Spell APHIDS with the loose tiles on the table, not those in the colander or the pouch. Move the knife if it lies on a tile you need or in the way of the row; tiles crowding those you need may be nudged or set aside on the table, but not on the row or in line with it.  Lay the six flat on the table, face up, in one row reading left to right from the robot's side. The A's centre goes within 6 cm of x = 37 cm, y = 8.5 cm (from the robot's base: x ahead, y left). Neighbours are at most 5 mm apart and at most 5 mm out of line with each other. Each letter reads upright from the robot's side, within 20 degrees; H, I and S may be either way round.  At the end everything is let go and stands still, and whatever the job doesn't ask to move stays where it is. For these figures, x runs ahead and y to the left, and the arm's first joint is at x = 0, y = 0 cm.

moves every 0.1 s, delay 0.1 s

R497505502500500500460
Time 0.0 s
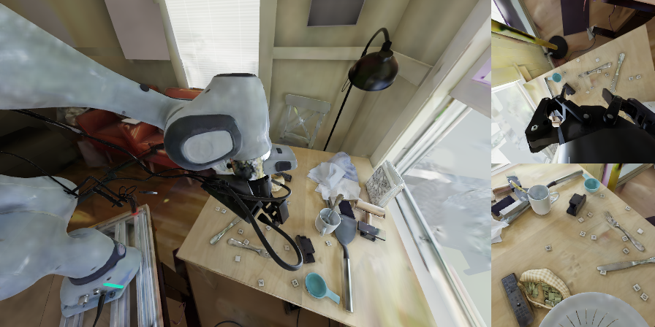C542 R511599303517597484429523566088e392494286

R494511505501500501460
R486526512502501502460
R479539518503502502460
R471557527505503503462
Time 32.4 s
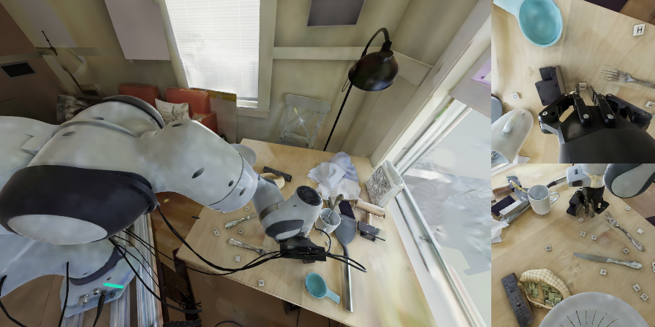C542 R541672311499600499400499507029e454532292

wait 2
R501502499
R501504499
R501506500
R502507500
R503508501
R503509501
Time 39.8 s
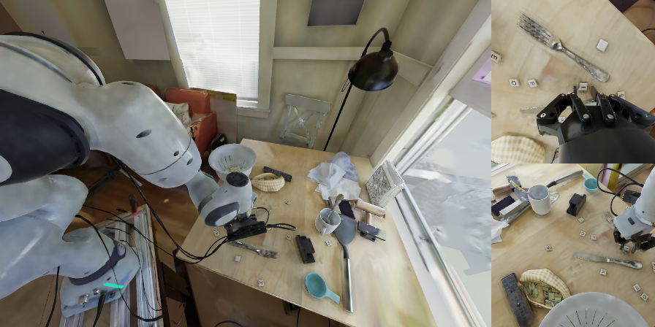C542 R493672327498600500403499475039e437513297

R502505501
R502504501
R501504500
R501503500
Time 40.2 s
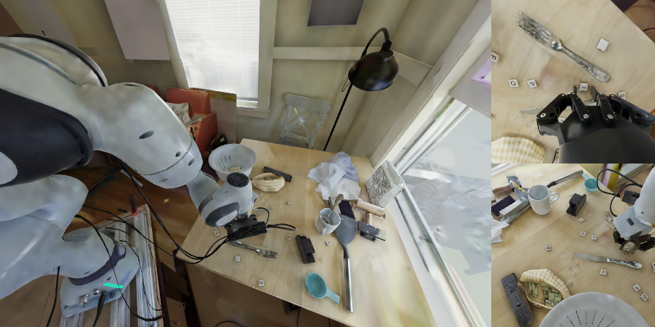C542 R493673327498600500403498476039e438514298

R501503501
R501502502
R502501501
hold
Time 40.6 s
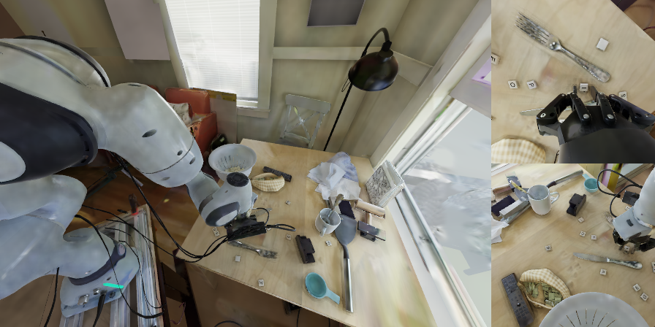C542 R493673328499600499403499477039e438514299

hold
hold
hold
hold
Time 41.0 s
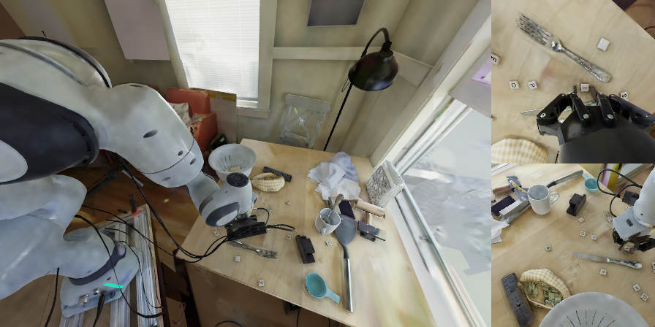C542 R493673327499600499403499477039e438514299

R499500500500500500461
R499500500500500500461
R499500500500500500464
R499500500500500500473
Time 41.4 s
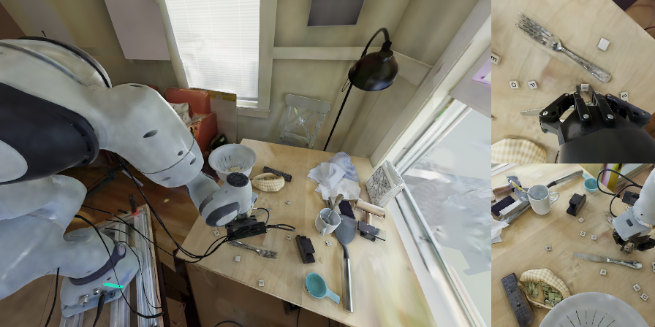C542 R493673327499600499403499477017e438514299

R499500500500500500483
R499500500500500500484
R498493500500500500484
R497485500
R486476503501497500490
R474467506501494500490
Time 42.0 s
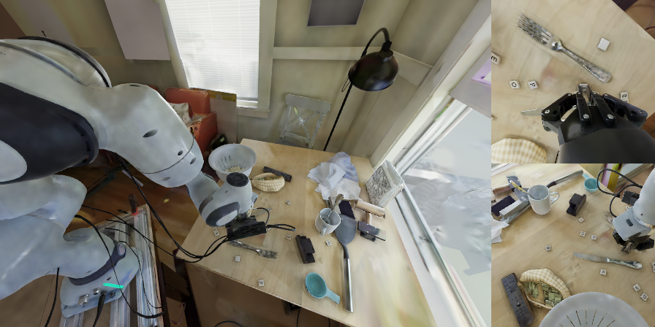C542 R493673328500600499403500477017e437514299

R453470509500489500490
R437476509500486501490
R426484509499483501490
R423490511500481500490
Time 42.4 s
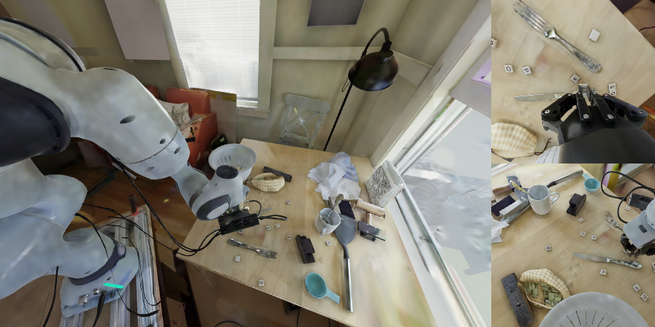C542 R481668333499600500406499467017e430509299

R430500509500483499490
R437507508500485499490
R456509503500490499490
R473510500500494499490
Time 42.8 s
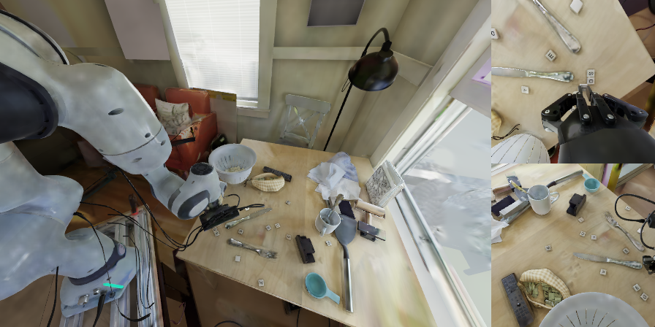C542 R462670337499600500412500452017e426506303

R488506499
R495504498
R498501498
R499500498
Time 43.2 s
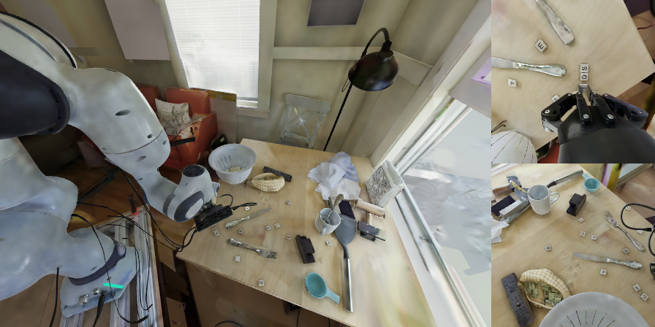C542 R459672337500600501414500450017e426507305

R499499498
R499499498
R499499499
R498499499
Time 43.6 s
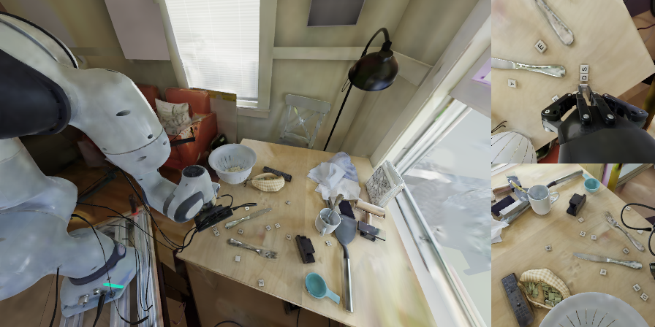C542 R459672337500600501414500450017e426507306

R498499499
hold
hold
hold
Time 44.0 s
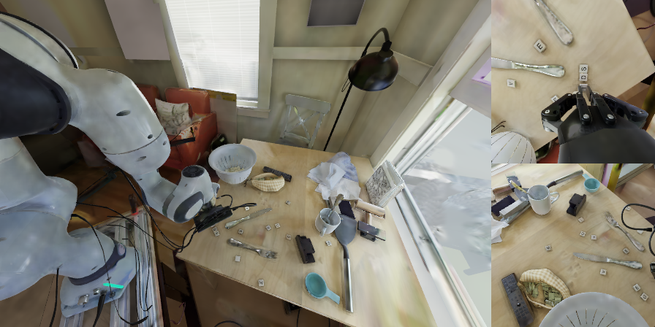C542 R459672337500600501414500450017e426507306

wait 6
R501501500
R501505500
R501506500
R501507500
R500508500
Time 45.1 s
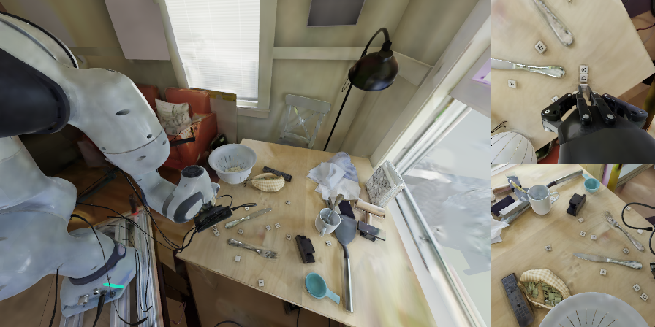C542 R459672336501600500414501450017e426507306

R501508499
R501509499
R501509498
R500508499
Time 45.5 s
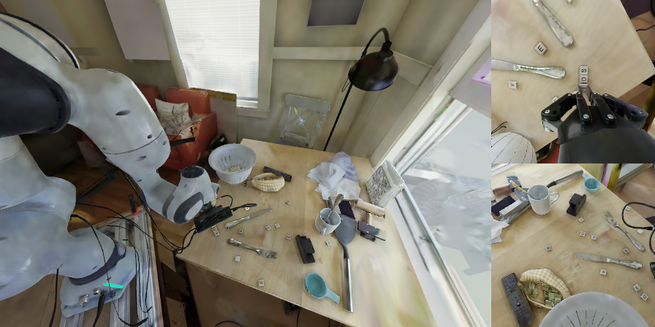C542 R460672336501600500413501450017e426507306

R500508500
R500507501
R500507501
R500507501
R500507501
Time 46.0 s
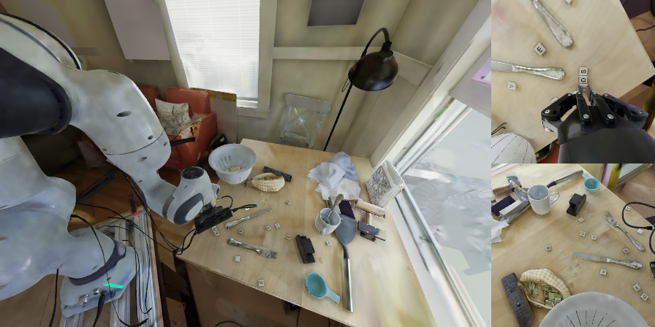C542 R459673335501600500413501450017e426508306

R501506501
R503504502
R504502502
R504500502
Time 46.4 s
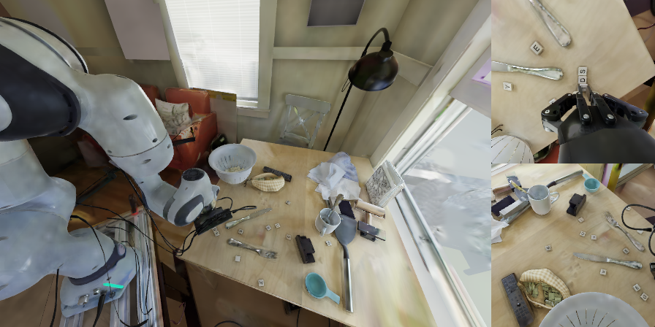C542 R459674335500600501413500450017e428509307

R502499501
hold
hold
hold
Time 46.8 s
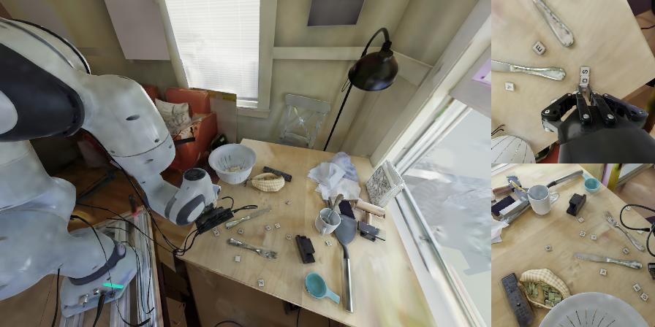C542 R460674336500600501413501450017e428509307

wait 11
R499499499499500500522
R499499499499500500522
R500491498499501500522
R501482498499502500514
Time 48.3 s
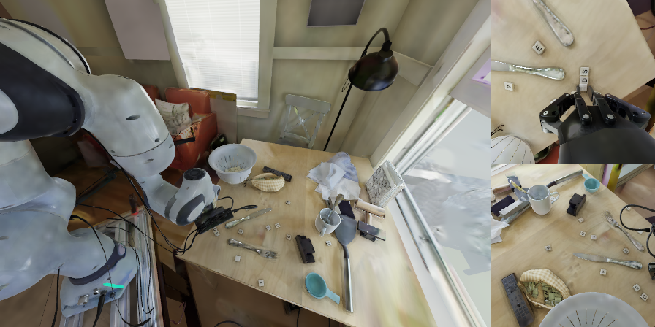C542 R459674336500600500414500450029e428508307

R509472491500510500505
R517465482500518500500
R529471467500531500500
R538480456500541499500
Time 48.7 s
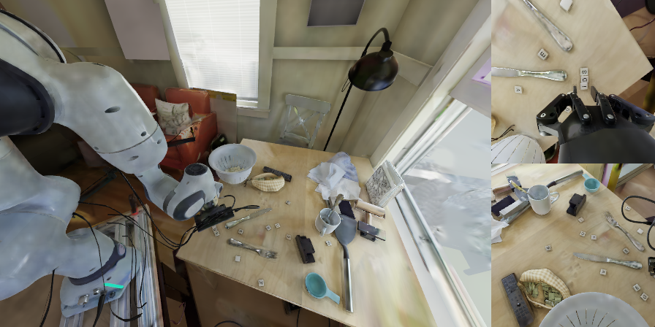C542 R463668334500600499409499459039e424505302

R547490446501552499500
R554497441501561500500
R563501436501569500500
R571503434500574500500
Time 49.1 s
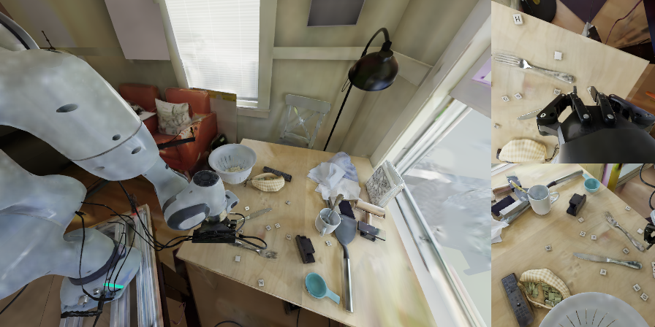C542 R475664318501600499400501509039e421503295

R573506435501575501500
R573509436501574501500
R569513441501569501500
R565516445501564501500
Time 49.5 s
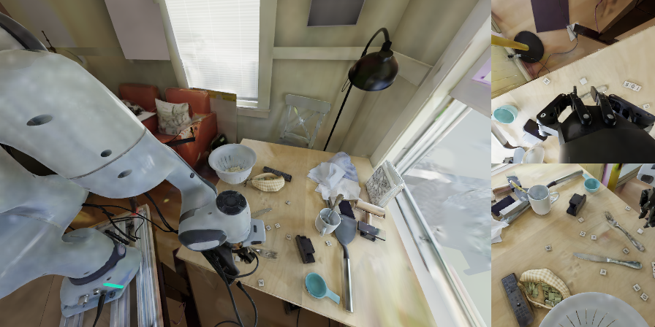C542 R497661295501600499438501579039e427506291

R555523455501554501500
R546529462501545502500
R533532474500532502500
R523531483500521502500
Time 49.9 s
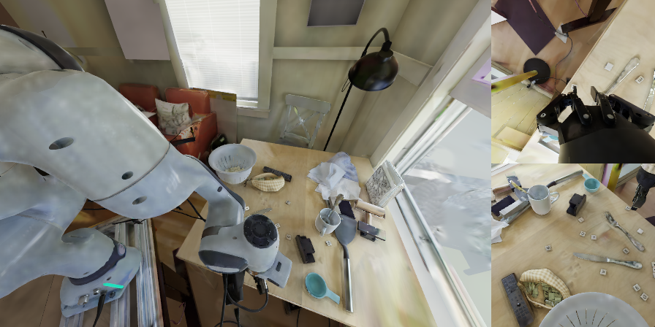C542 R508663284501600500477501597039e434510289

R515528491500513501500
R510524495500508501500
R508520495500505500500
R507518496500504500500
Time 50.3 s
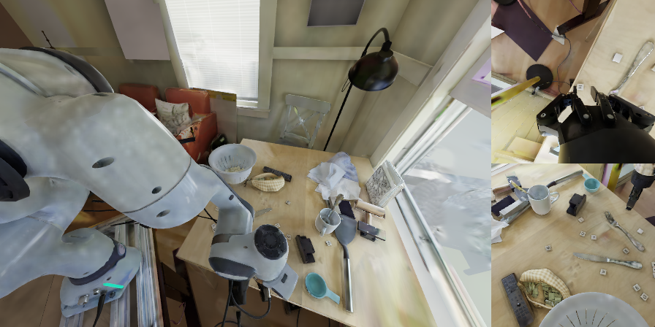C542 R511669282499600499488501599039e439515289

R507517496500504500500
R507516496500504499500
R508516496500504499500
R508515496500504499500
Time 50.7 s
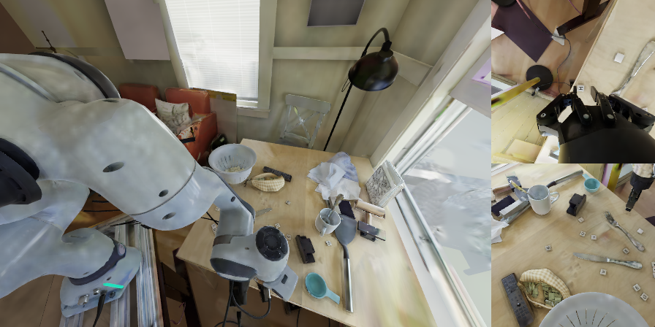C542 R511671281498600499489501599039e441516289

R508515496500503499500
R508514496500503498500
R507513496500503498500
R508513496500503498500
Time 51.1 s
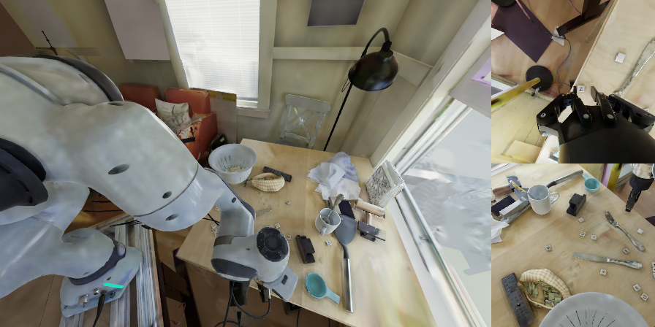C542 R511671281498600499489501599039e441517289

R508512496500503498500
R508512496500503498500
R506511497500503499500
R505508497
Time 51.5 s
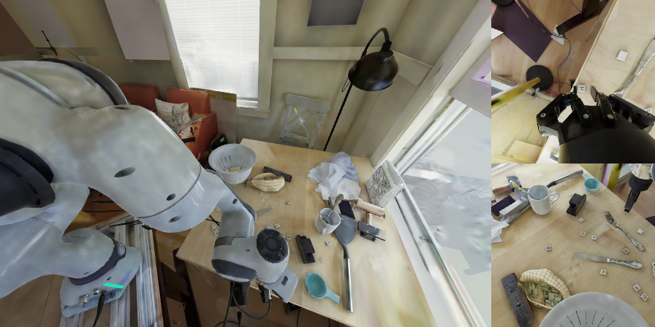C542 R512673281499600499490501600039e443518289

R503504498
R502500498
R500498499
R499497499
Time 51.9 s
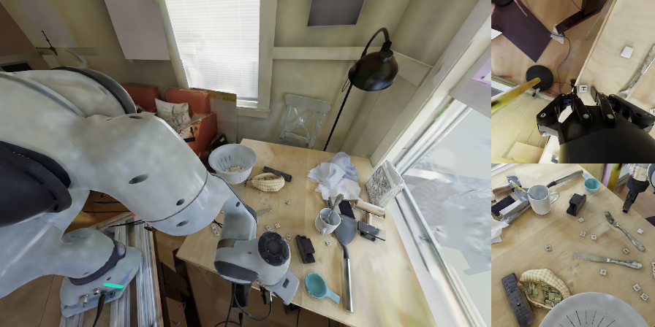C542 R514675281500600499492501600039e444519290

R498498500
R498498500
R498498501
R498498501
R498498501
R498498501
R498498501
R498498501
R498498501
R498498501
R498498501
R498499500
R497499500
R497499500
R498500500
R498500500
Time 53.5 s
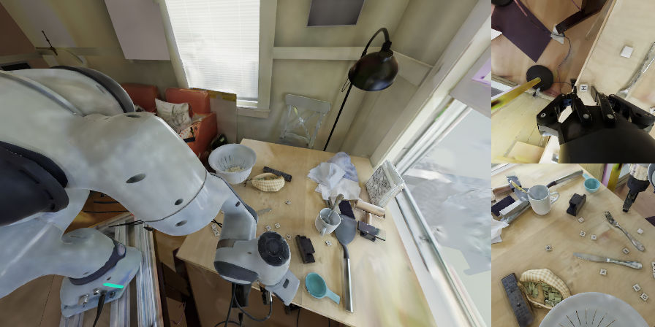C542 R513674280500600499492501600039e444519289

R499500500
hold
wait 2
R500500500500500500461
R500500500500500500461
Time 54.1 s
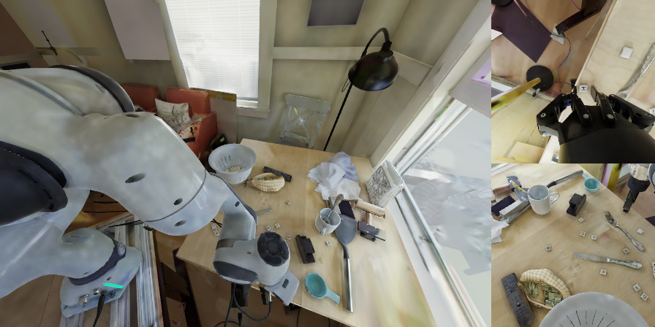C542 R513674280500600499492501600037e444519289

R500499500500500500464
R500499500500500500474
R500499500500500500483
R500499500500500500484
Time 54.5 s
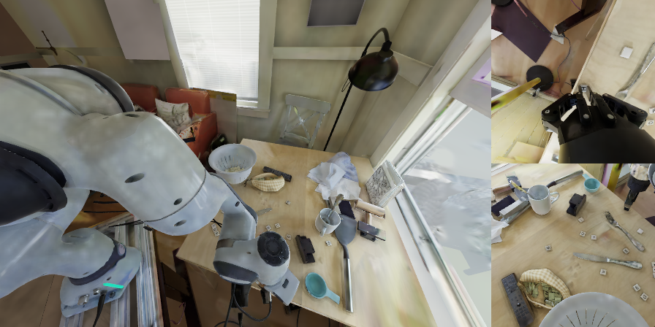C542 R513674281500600499492501600017e443518290

R499492501500499500484
R498485502
R492475508500492500490
R486467513500486500490
R474473524500474500490
R465481532500466500490
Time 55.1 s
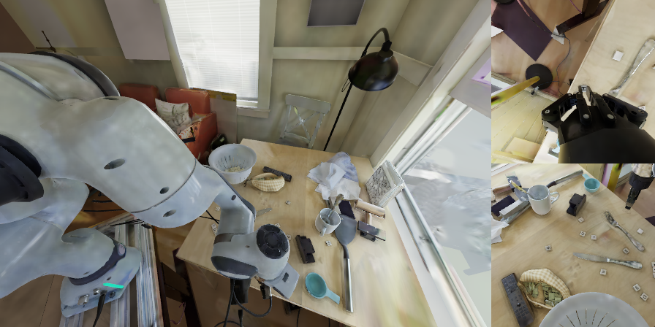C542 R511667284500600499482500598017e438514290

R453490544500455500490
R446496552501448499490
R442498559501441498490
R439498562502437497490
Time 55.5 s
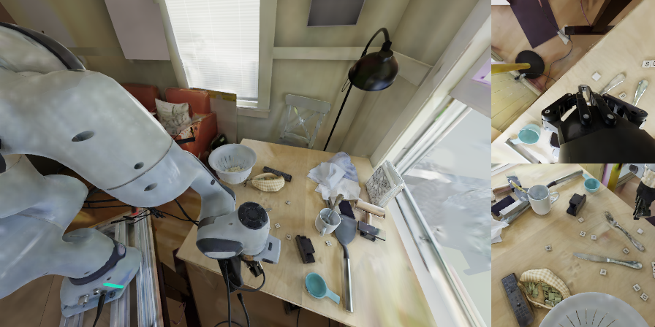C542 R496666299497600499439499579017e431508293

R438497564502434497490
R438495566502432497490
R441494564502434497490
R444494563503436497490
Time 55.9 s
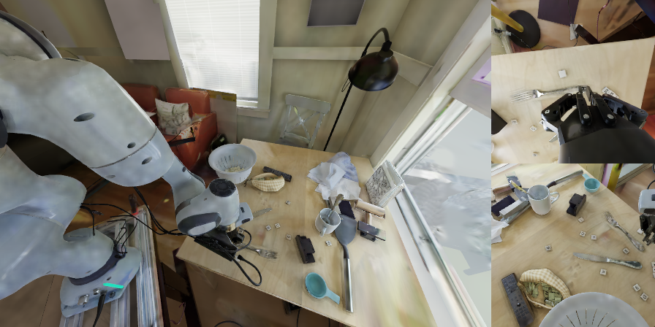C542 R479666316497600498406497533017e425505296

R451496557503442497490
R456499553504446497490
R467506544504456498490
R474514538504463498490
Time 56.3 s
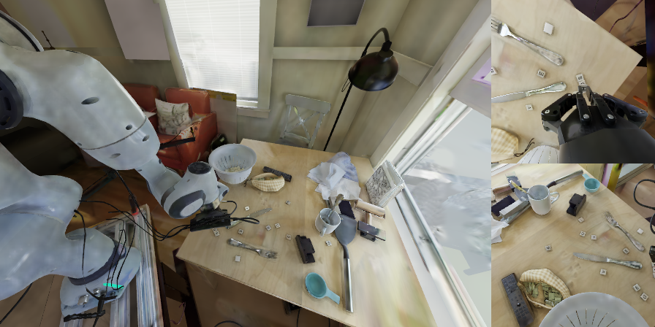C542 R462666332498600497403497476017e420503301

R486517527504475498490
R494520520504484499490
R500517513504492500490
R505512511504496500490
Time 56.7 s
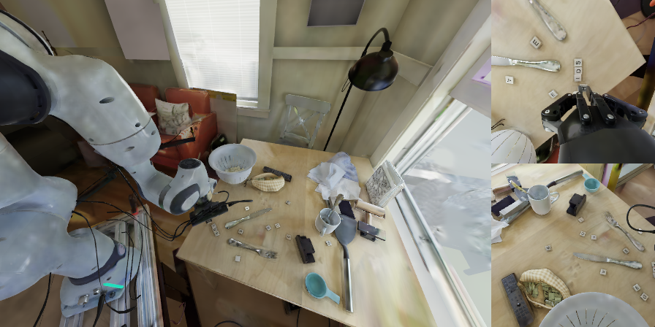C542 R454670338499600497412497452017e421504305

R508508511504497499490
R510505511504498498490
R510505511503498498490
R510505511503498499490
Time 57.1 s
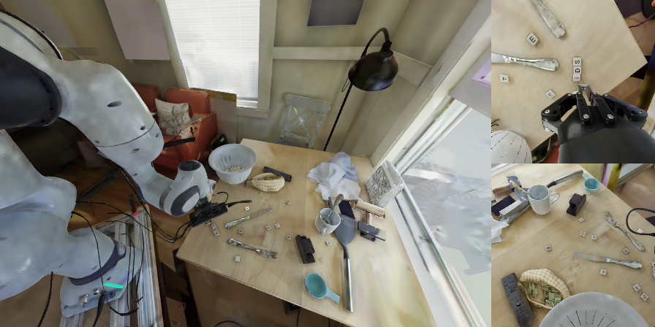C542 R454670339499600497413498451017e423505306

R508505510
R505504507
R502503504
R500501502
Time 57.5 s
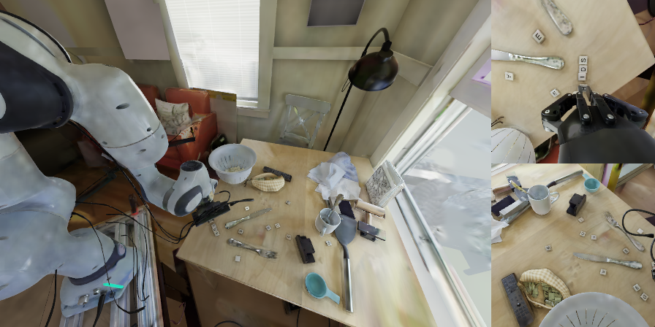C542 R456671341500600499413499450017e424506307

hold
hold
R500498499
R500498499
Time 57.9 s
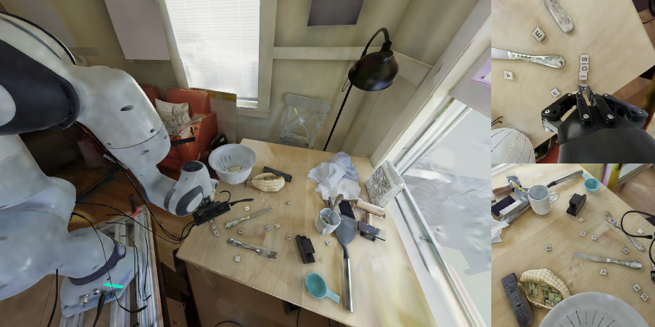C542 R456672342499600500414499450017e425507308

R500498498
R500498499
R499498499
R499498499
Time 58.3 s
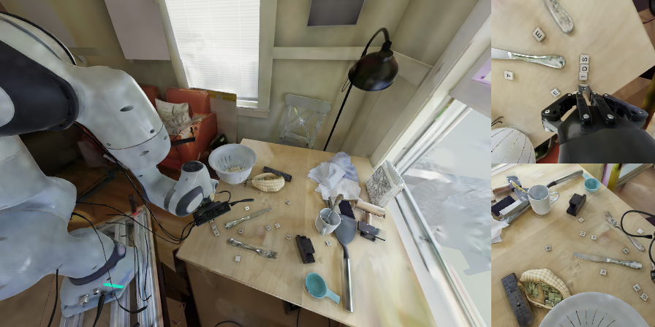C542 R456672341499600500414499450017e425507307

R499498499
R499498499
R499498499
R499498499
R499499498
R499499498
R498499498
R498500498
R499500498
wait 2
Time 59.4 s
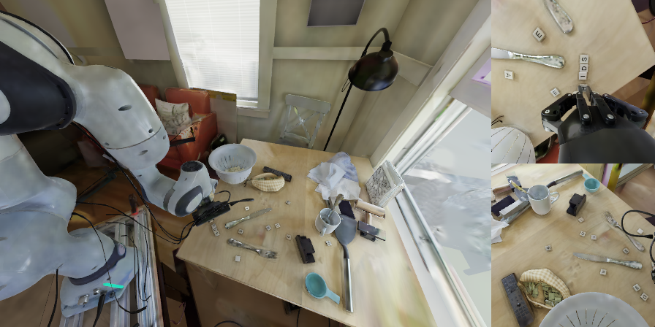C542 R456672341499600500414499450017e425507307

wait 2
R501501498
R502503496
R502505496
R501507497
R500508499
R499509501
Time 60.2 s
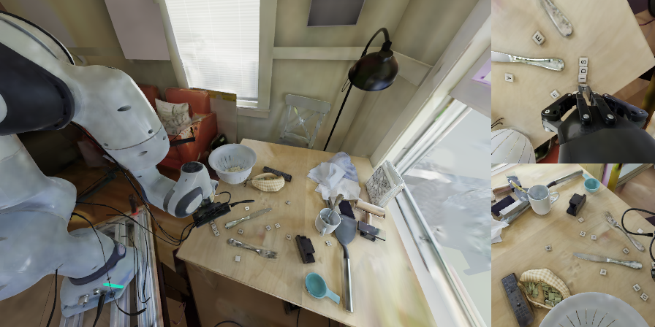C542 R457672340500600499413499450017e425507307

R500509502
R500509502
R501509502
R502508502
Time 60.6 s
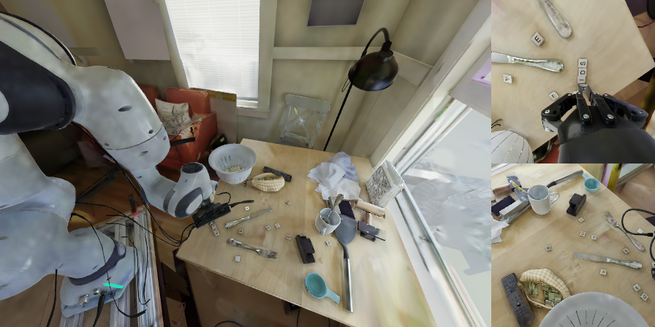C542 R457672339499600498414499449017e425507307

R501508503
R501508504
R501508504
R501507505
R501507505
